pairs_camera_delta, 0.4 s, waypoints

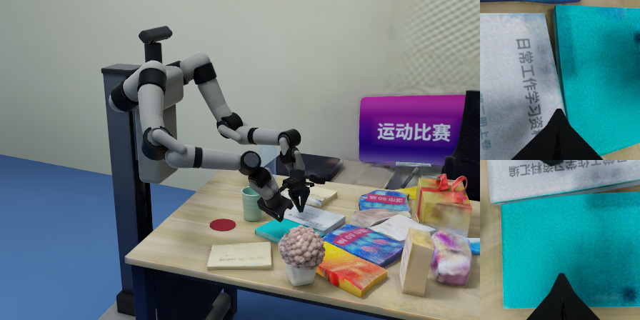R 134 194 1735, 28 69 67, 70 33 -64, 0. L 210 170 1820, 8 98 -19, -74 -7 -67, 0. Camera 847, 0 -94 -34

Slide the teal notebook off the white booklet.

R: position x=+0 y=+7 z=+3 rotation rx=-0.4 ry=-0.5 rz=-0.1 | L: position x=+0 y=+0 z=-1 rotation rx=-0.2 ry=+0.3 rz=+0.8
